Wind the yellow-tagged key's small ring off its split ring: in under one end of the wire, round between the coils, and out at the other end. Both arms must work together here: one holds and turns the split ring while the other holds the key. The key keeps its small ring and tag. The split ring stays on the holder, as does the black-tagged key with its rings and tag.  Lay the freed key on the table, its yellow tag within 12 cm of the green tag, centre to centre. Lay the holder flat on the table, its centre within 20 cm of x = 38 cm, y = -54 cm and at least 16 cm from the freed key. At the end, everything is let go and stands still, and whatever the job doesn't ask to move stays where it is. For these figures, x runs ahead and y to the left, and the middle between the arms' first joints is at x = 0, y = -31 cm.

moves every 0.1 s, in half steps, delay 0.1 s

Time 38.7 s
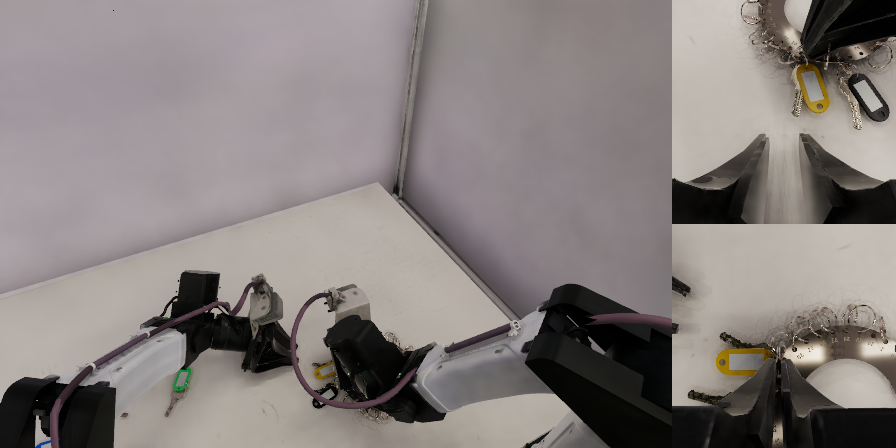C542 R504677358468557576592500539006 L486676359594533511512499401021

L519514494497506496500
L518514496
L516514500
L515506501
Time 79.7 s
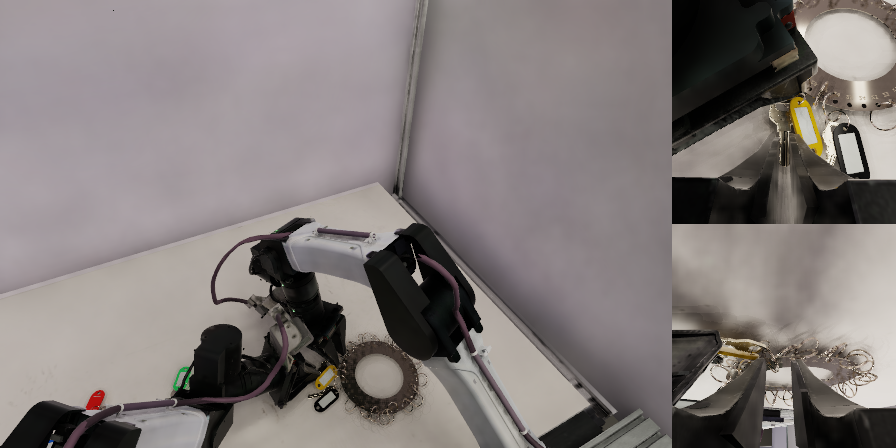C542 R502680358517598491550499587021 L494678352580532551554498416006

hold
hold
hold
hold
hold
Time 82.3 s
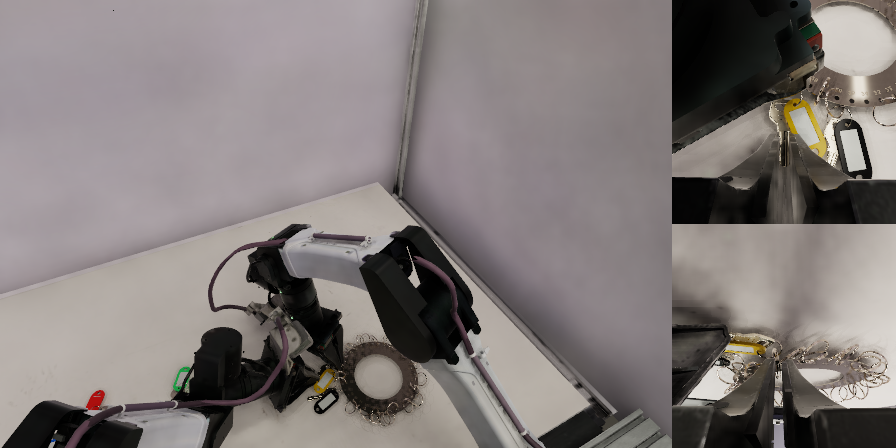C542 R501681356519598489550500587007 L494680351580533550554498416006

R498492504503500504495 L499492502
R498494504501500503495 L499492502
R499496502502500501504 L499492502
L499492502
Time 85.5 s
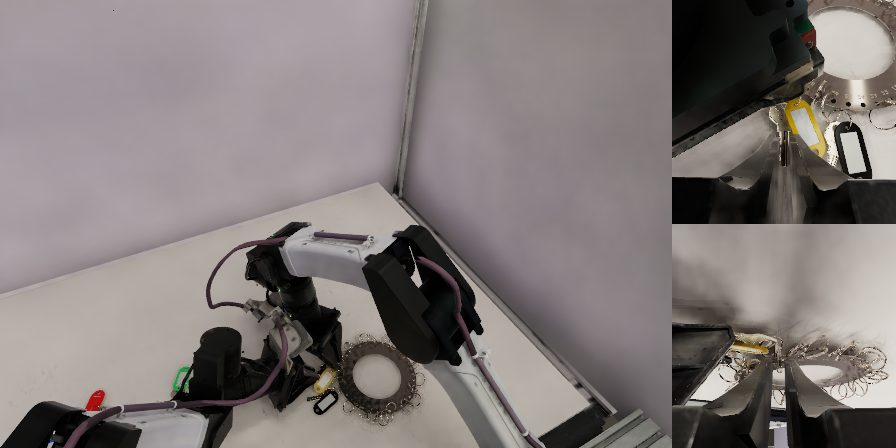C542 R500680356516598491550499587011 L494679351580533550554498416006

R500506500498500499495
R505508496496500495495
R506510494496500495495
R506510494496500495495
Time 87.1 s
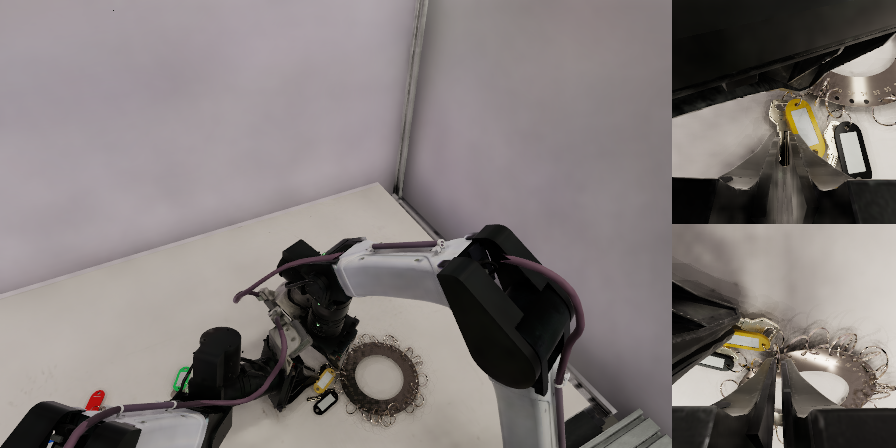C542 R501678354481597514551498586006 L493679351580533550554498416006

R466492525533494561500 L488500493
R465490527533492561500 L488500493
R465490527535492562500 L488500493
R470488527536492560500 L489500492
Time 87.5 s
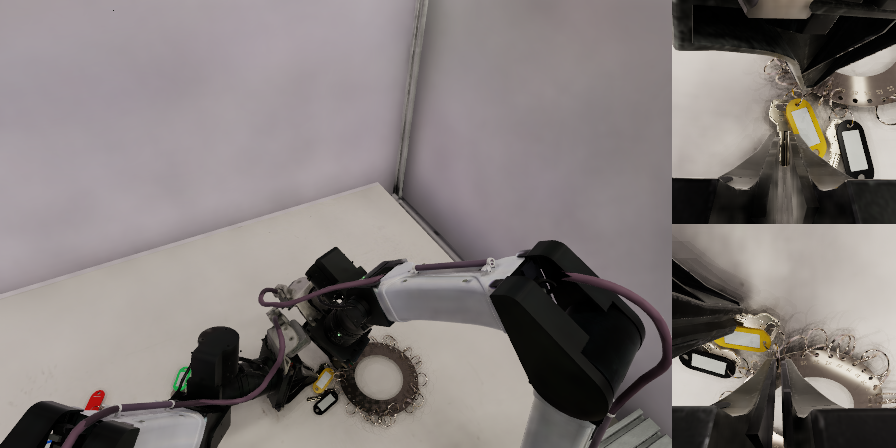C542 R501677354462589524552500586006 L493679351580533550554498416006

R473486526537492558500 L490500493
R474484523537492558500 L493500492
R477482522538494556500 L495500493
R485484515536494555500 L497500494
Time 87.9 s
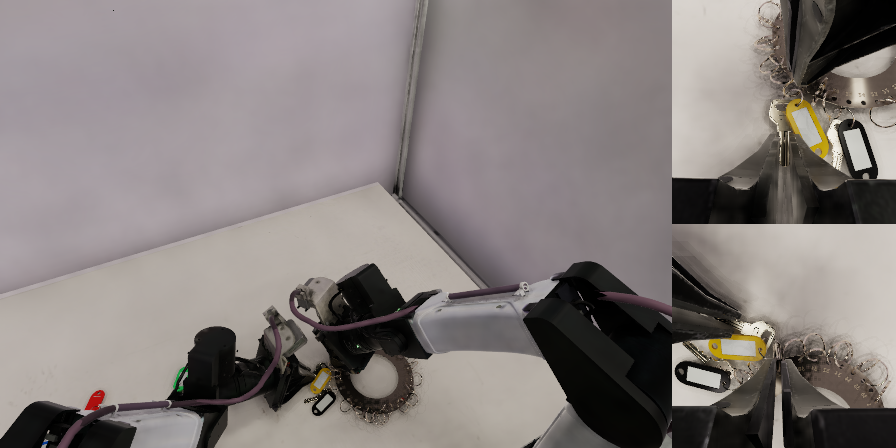C542 R500677356442574535551500586006 L492679351580533551554497416006

R491486509534496552500 L496500495
R496490503524496540500 L498500495
R501496498515498526500 L497500496
R504500497508498515500
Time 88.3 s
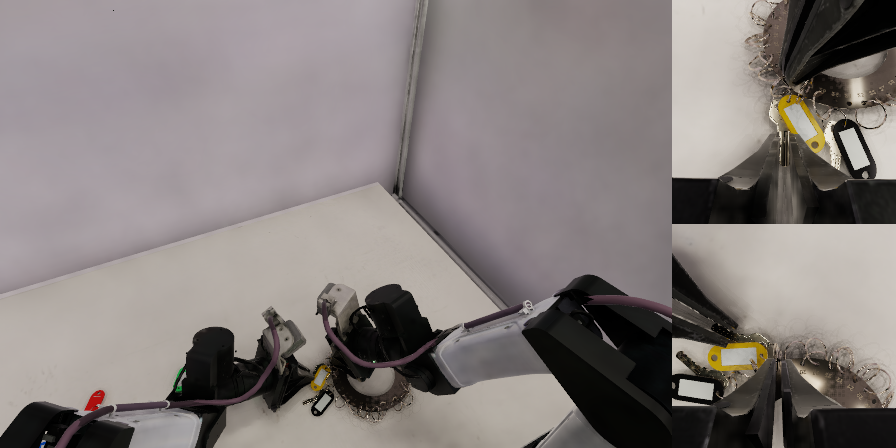C542 R499677356428554543550499587006 L491679351580533550554497416006

R506506497505498512500
R510510494502500510500 L497502501
R511510492502500508500 L496502503
R511510492
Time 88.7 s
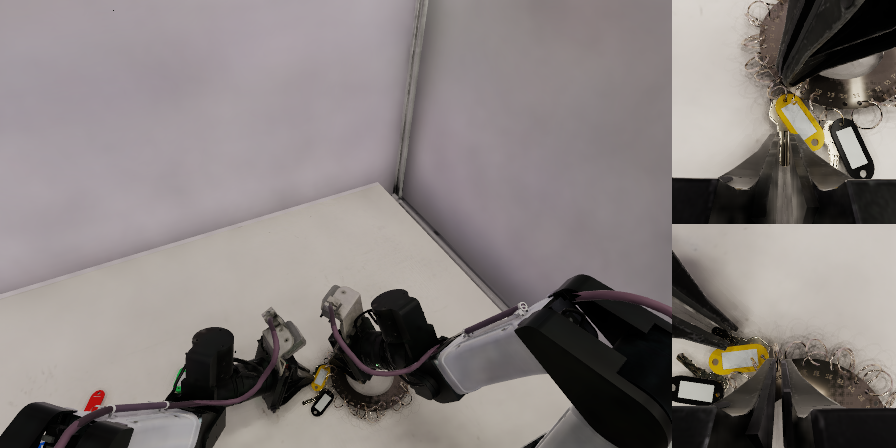C542 R499677356425551543550499587006 L491679350580533550553498415006

R511510492
R511510492
R511510492
R511510492
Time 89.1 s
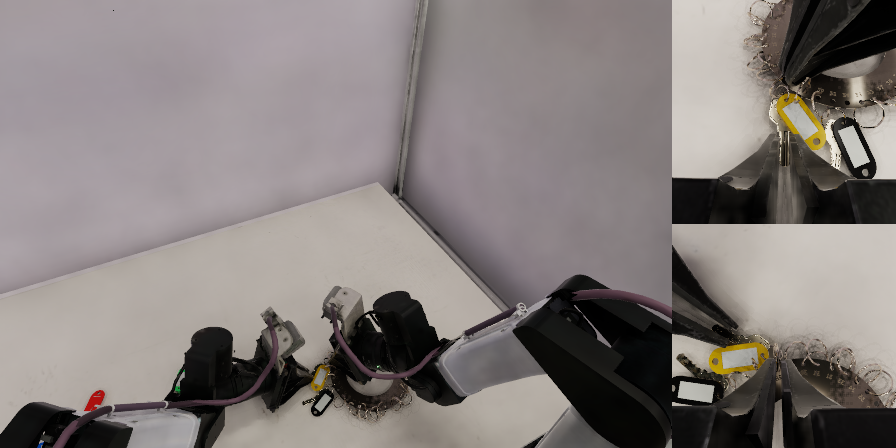C542 R499677356425550544550499587006 L491679351580533550553498415006

R510510494
R509510496
R506510497
R506510497
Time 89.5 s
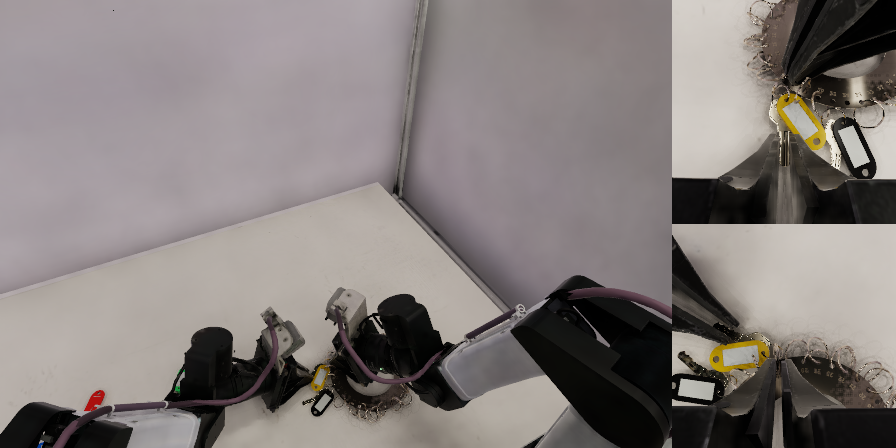C542 R499677356424547544549499587006 L491679351580533550553498415006

R506510497
R506510497
R506510497
R506510497
R506510497
R506508497
R506508497
R506508497
R506508497
R503506499 L498500504
R500504500 L497500510
R500504500 L495500513
L492500519
R500502500496502498514 L493500517
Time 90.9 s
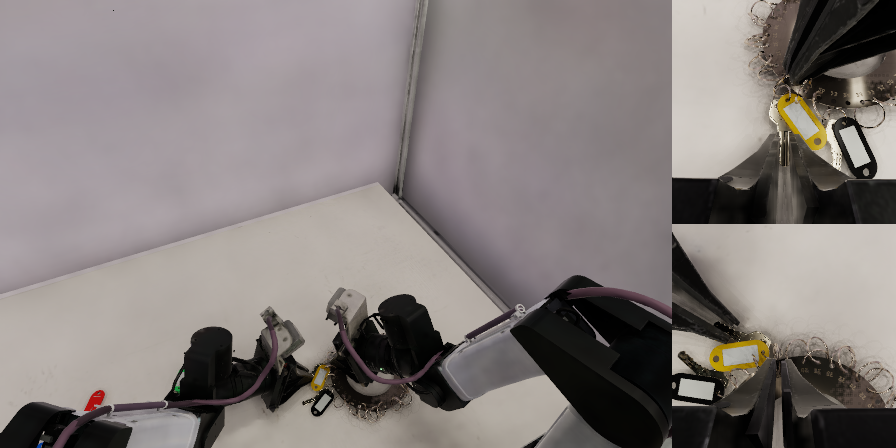C542 R499677356424547544549499587006 L491678351580532550554498416006

R500502500496500498506 L496504512
L500512504
R496492507 L502514501
R494494506 L502514501
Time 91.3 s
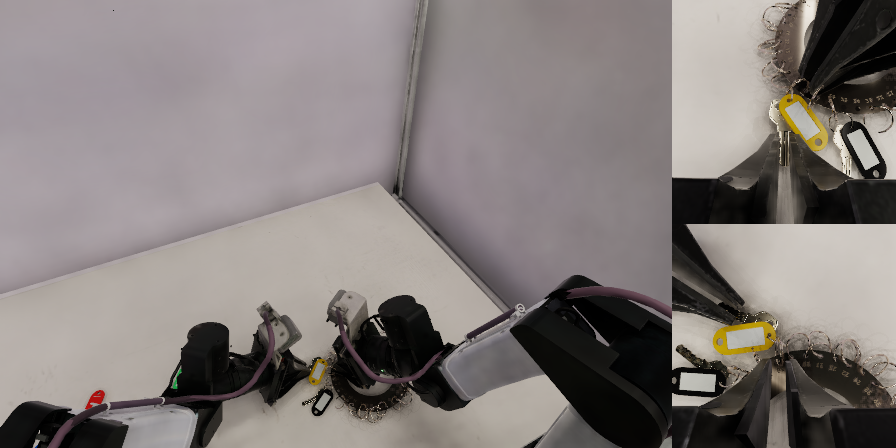C542 R500678355424550543549501587012 L490677353580531551554499416006

R493494505 L502514501
R493494505 L502514501
R494488506 L501516498495502502495
R493484505 L500518496495502502495
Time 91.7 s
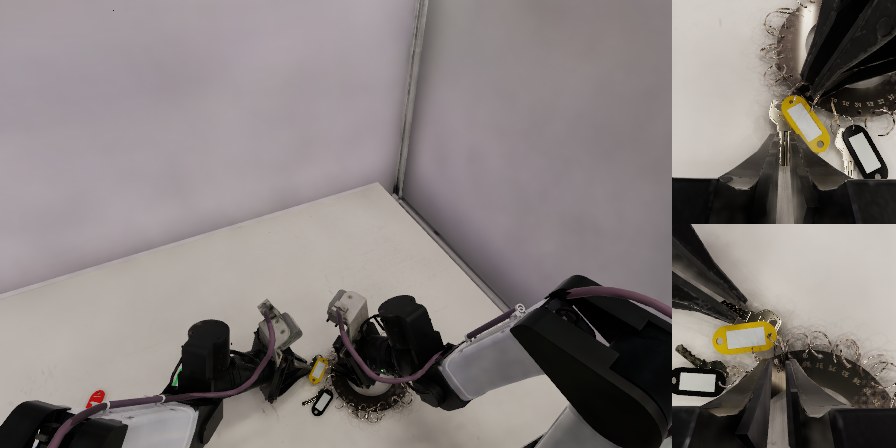C542 R500678355424550543549501587012 L490677354580531551554499416006

R500492500494502490500 L500518496
R505500496488502480500 L499512497
R503498495480502469500 L500504500
R504496493477500458500
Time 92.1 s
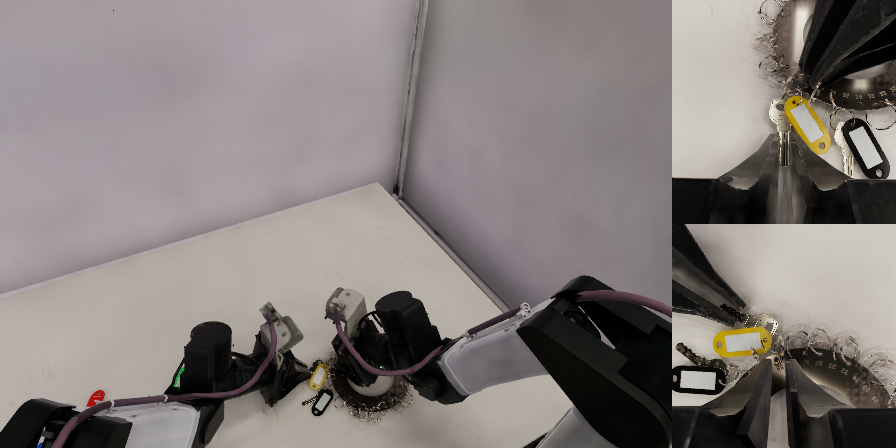C542 R501678355427555541550503586012 L490679353580533550553498415006

R501492494477500454507 L501494503
R501486494480498453507 L499494502
R496484500482496457505 L499496502
R493480505484494458500 L500496500
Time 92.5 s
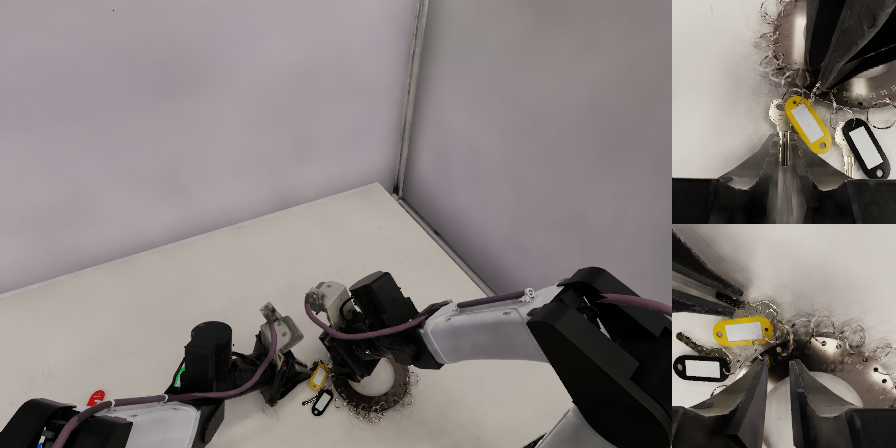C542 R502679354445577530553505585018 L490679353580533550553498415006

R488478510487494461500 L500496500
R486476509487492461500
R483474511487492464500
R480472512489492465500
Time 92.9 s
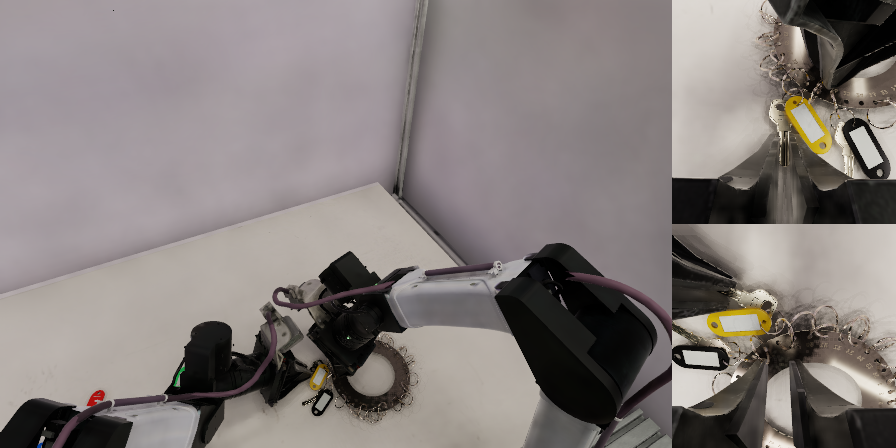C542 R503680353465592518553504584018 L490679353580533550553498415006

R478470516488492467500
R476468515490492468500
R473466517489492469500
R474468515489492469500
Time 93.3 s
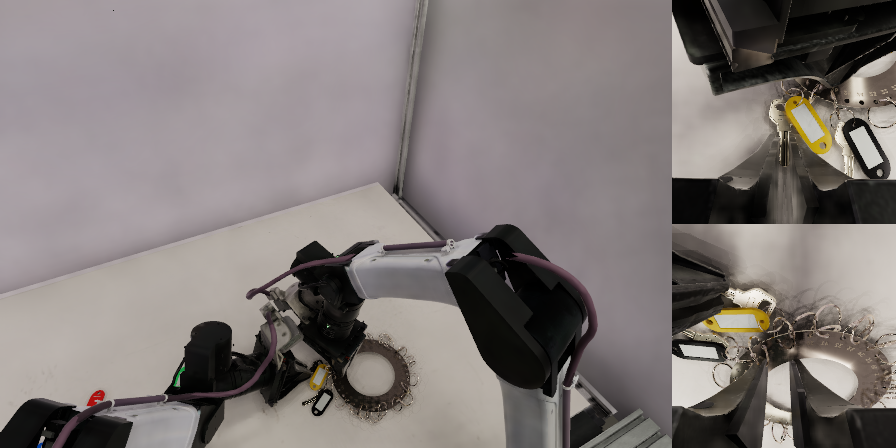C542 R503680354486599505553503585018 L490679353580533550553498415006

R475470514489492469500
R477474513487492468500
R477476513487492468500
R476478512487494468500
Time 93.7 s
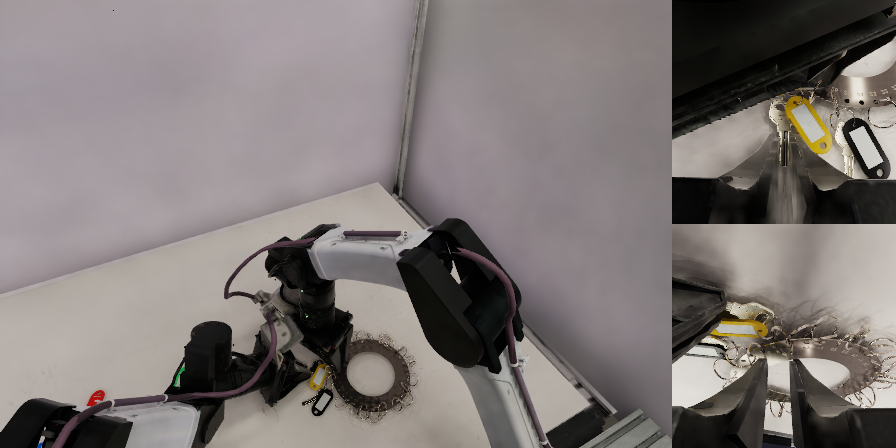C542 R501680355503600495552503585018 L490679353580533550553498415006

R474478511493494478500
R474480511499496488500
R471480512504496497500
R466480516507496504500
